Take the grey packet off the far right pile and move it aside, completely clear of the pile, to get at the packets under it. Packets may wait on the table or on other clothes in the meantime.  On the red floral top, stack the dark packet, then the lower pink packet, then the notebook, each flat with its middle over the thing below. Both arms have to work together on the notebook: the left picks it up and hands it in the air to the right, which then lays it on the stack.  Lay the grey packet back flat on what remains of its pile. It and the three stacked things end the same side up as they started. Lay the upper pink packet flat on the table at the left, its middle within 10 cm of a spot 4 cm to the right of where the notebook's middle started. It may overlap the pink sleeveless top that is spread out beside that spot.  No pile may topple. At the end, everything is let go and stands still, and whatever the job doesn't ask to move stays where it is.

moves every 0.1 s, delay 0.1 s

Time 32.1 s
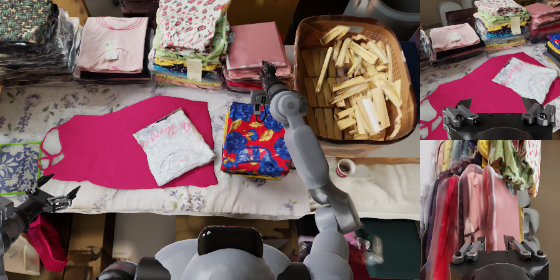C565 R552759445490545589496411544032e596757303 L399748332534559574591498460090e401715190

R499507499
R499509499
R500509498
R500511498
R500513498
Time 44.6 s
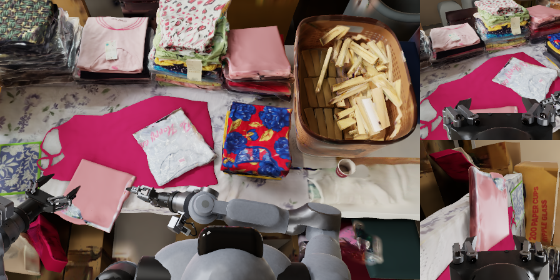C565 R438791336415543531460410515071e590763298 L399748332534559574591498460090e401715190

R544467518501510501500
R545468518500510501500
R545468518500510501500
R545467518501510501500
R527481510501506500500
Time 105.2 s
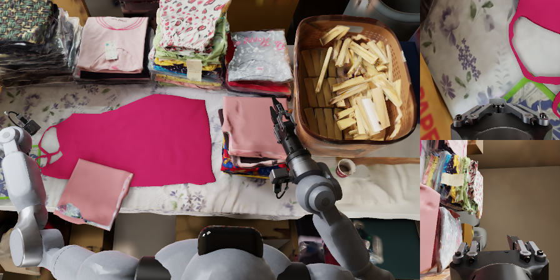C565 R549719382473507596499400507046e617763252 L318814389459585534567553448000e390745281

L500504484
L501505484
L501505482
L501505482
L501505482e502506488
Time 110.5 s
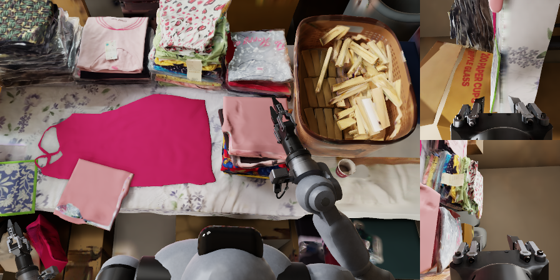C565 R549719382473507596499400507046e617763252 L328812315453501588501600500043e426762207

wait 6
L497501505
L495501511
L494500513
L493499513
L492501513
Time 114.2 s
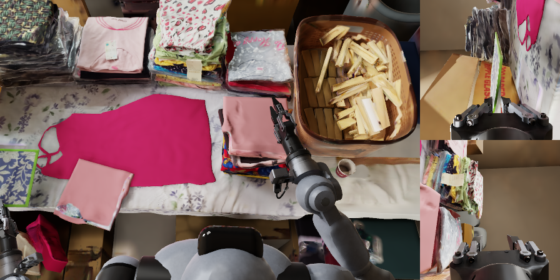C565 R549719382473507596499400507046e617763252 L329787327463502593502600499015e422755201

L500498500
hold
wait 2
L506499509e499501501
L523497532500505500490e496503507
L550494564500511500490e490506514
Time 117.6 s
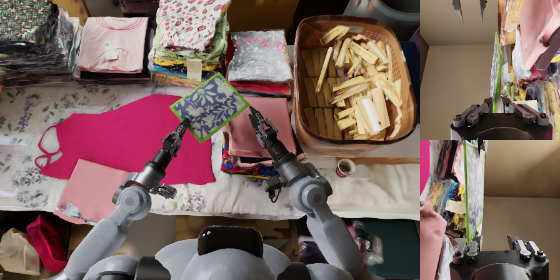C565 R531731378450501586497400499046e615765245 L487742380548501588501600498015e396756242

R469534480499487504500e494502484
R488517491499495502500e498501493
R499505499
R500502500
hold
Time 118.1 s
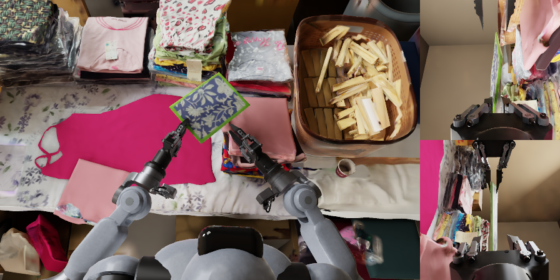C565 R520742372437498577502400499046e612767240 L487742380548501588501600498015e396756242

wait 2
R494501508
R490501513
R489500514
R494500508
R495500507500500500488
R494500507500500500488
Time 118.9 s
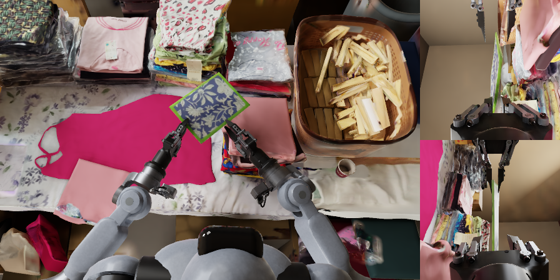C565 R516742376437498577502400499045e609769245 L487742380548501588501600498015e396756242

R494500507500499500491
R495500506
R496500506
R496500505
R497500505
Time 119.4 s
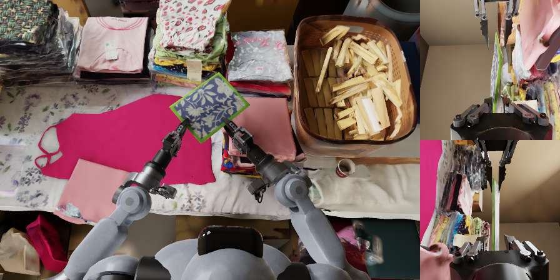C565 R514742379436498577502400499034e607770249 L487742380548501588501600498015e396756242

R496500504
R497500503
R499500502499500500466
R500500501499501500466
R500498501500500500477
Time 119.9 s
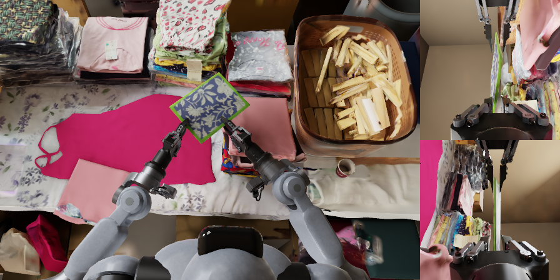C565 R513743381436499577502400500015e606771250 L487742380548502588501600498015e396756242

R499499500501500500494
R500499500500500500494
R500500500500500500494
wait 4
L500500500500501500532
L501500500500501500532
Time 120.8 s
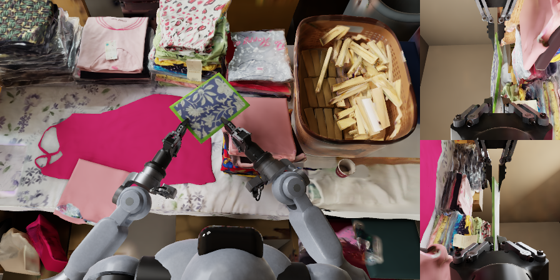C565 R513742381437498577502400499007e606771251 L487742380548501588501600498017e396756242

L500501500500500500526
L500503500500500500509
L500503500
L500503500
hold
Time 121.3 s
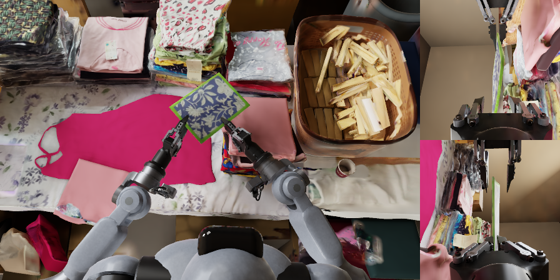C565 R513742381437498577502400499007e606771251 L487741380548500587501600499045e396756242

hold
L497500494
L494500489
L494499487
L495499489
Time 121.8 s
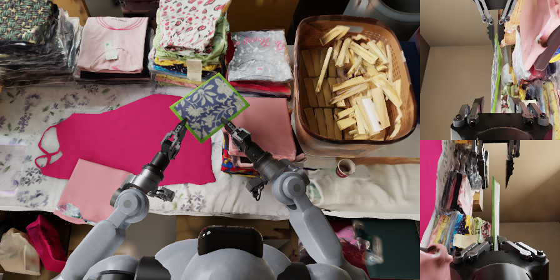C565 R513742381437498577502400499007e606771251 L486742377548501587501600499045e395754239

L495498490
L495499490
L496499491
L496499492
L497498494
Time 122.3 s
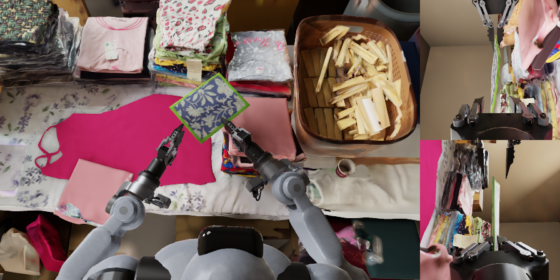C565 R513742381437498577502400499007e606771251 L483742373548501587501600499045e392750234

L495488491
L493477486
L496481490
L499492496
hold
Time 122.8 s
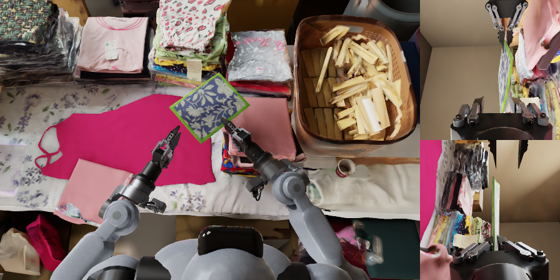C565 R513742381437498577502400499007e606771250 L481736368549500587501600499045e390745230

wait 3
R504502500499502500494e501500497
R515509501497507498494e502499491
R529516501495514496494e505497483
R542518498494519495494e507494476
R549517492493521495494e508493473
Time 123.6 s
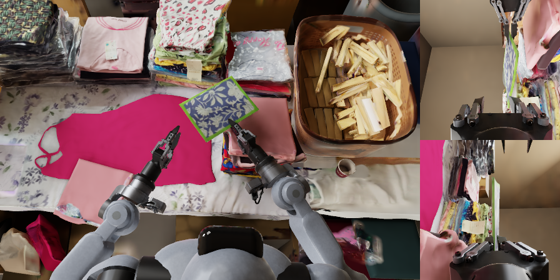C565 R521748382449505586499400505007e607771246 L481736368549501587501600499045e389745230

R552514487493521496494e508491472
R548509484494519497494e508491475
R539506485495515499494e506492480
R524501489498509500494e504494488
R510499495500504499494e503497495
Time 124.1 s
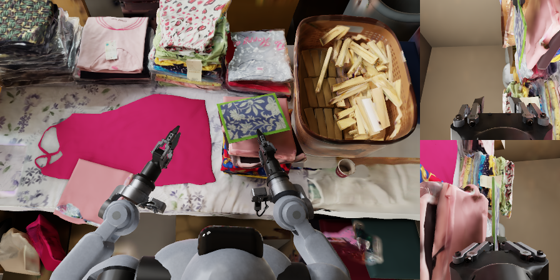C565 R544754376479517596498401517007e610767235 L481736368549501587501600499045e389745230

R503498499
hold
hold
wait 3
R502508500496500499507
R504517500492500498500
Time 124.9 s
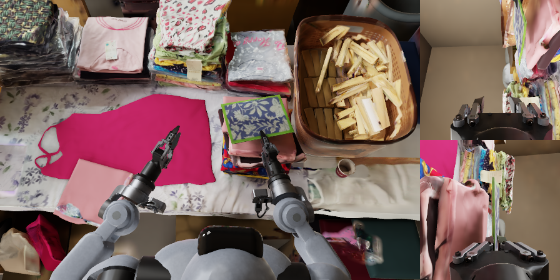C565 R546755376482518597497402518007e610767234 L481736368549501587501600499045e389745230

R504517501490500498514
R504515503489500498506e492509515
R502512504488500497514e488512522
R501510505487501498509
R503503494493501499509
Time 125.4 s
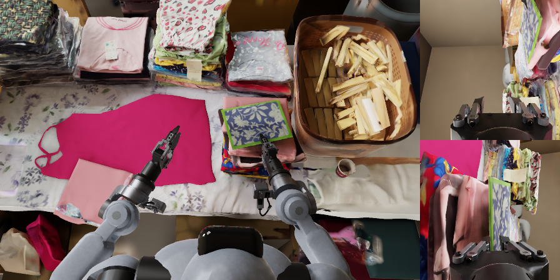C565 R547763376483539591493408538020e609768239 L481736368549501587501600499045e389745230

R504499481
R505501472e499496467
R506500473e497496465
R505488483506497502509
R504477492513494504509
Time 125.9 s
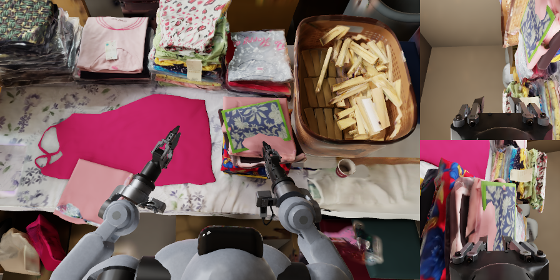C565 R548762367482540590493408539027e609767232 L481736368549501587501600499045e389745230

R507476496515494504513
R507479496515494504509
R511476497514493504514
R516476498512492504510
R523469501512490504516
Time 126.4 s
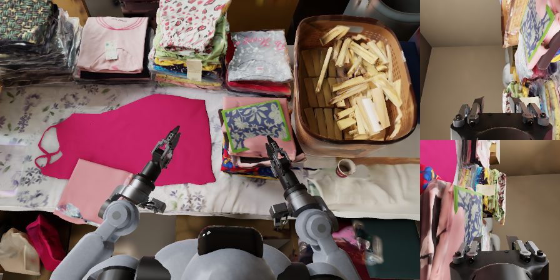C565 R549746364466511593498401511046e613758216 L481736368549501587501600499045e389745230

R528468503511488504512
R523483504506494501508
R514499504
R502504501
R502503501
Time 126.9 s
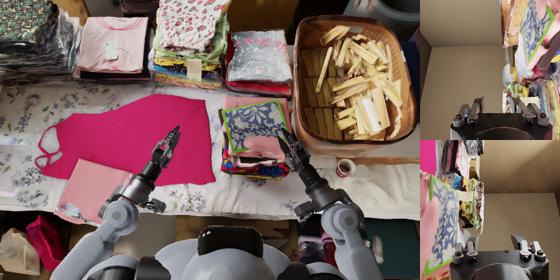C565 R557735365455498589501400498060e618752213 L481736368549501587501600499045e389745230

R502504500
R502504500
R501502500
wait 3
L496502502500499500500e502502498
L484506507503497500500e506504493
L467514513505495500500e512507484
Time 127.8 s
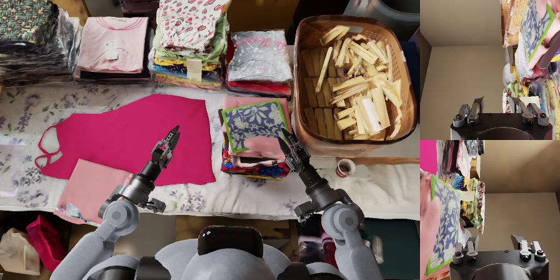C565 R557736365455498589501400498060e618752213 L480736369548499588501600500045e390745228

L449526515506493501500e518508476
L432537512506491502500e523508469
L419551502505489503500e528507463
L409563487503489503500e532504459
L403574468500489502500e535500456
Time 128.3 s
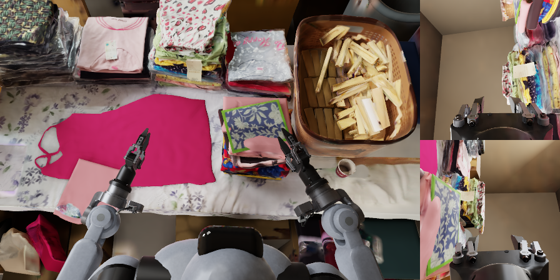C565 R557736365455498589501400499060e618752213 L451750372537489592498599513045e401748215

L400579448497488501500e537495455
L403579429494489500500e539491456
L410573413493489499500e538488460
L419563405493488498500e536485464
L433552403492489496500e533484469
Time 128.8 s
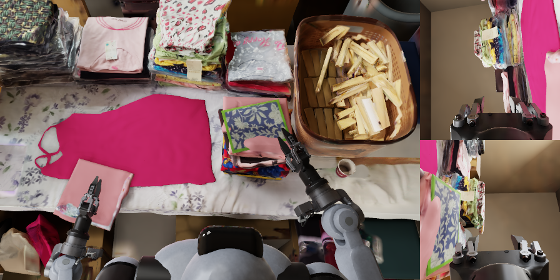C565 R557736365455498589501400499060e618752213 L407784340522493597496600508045e418745194

L447538412493490496500e528486475
L461524430495492497500e522488482
L478514456497495498500e513493490
L491506482498497499500e506497496
L498502496
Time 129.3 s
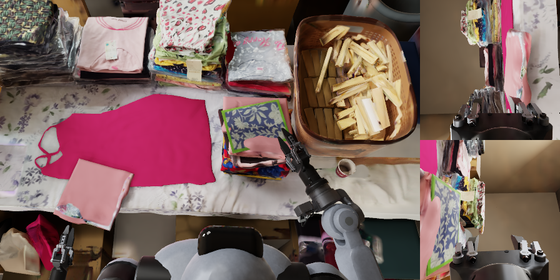C565 R557736365455498589501400499060e618752213 L386798307509501600501600499045e429740184

hold
hold
hold
L501506500
L501512501
L501516502e480498508
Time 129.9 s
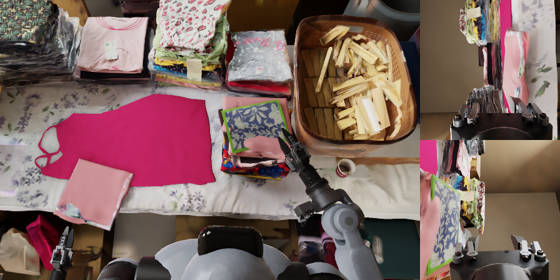C565 R557736365455498589501400499060e618752213 L386799307508501600501600499045e429740184

L500513503e476495507
L503515502
L502516501500501499500
L501516502e488506510
L500514503e487503509
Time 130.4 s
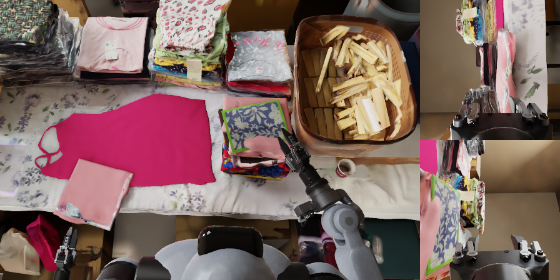C565 R557736365455498589501400499060e618752213 L386806308508501600502600499045e423741188

L502513505
L502512509
L501510510
L501506512
L501503514e491502507
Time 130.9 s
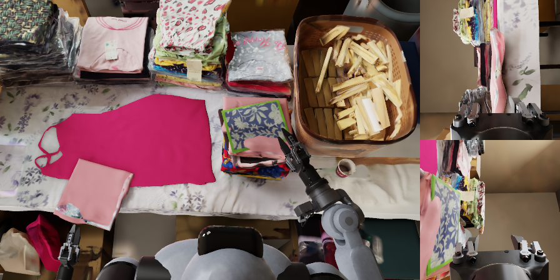C565 R557736365455498589501400499060e618752213 L387811311509500600502600499045e420744192

L502501516e490501507
L504501512
L503501512
L501501514
L502500517
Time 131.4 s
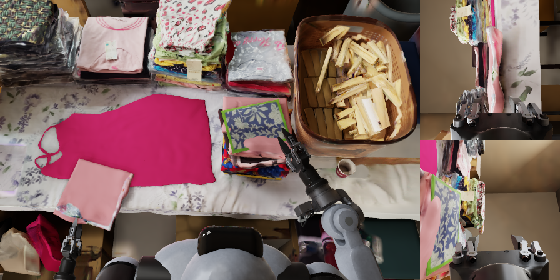C565 R557736365455498589501400499060e618752213 L387813317509501600502600499045e418745194

L502500512
L501500506501500500460
L500500502500500500460
L500500501500500500466e496498501
L500500500500500500485
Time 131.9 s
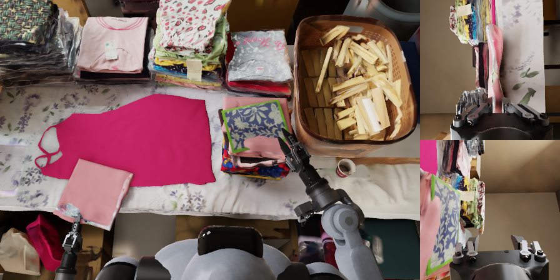C565 R557736365455498589501400499060e618752213 L387812321509500600502600500014e417747196

L501502499500501500487
L501502499500501500487
L501502500499500500487
L500488500
L498474500
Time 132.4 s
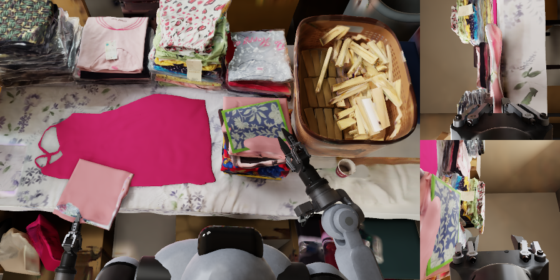C565 R557736365455498589501400499060e618752213 L387811321509500600502600500013e416746196

L484461505499495500490
L472454511500491500490
L482465509502494500490
L496483504
L500496501
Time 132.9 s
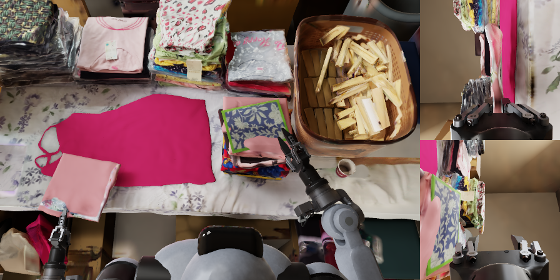C565 R557736365455498589501400499060e618752213 L380799323501504600502600496013e417739190

L500496501
L500496501
L500496501
L500497501
hold
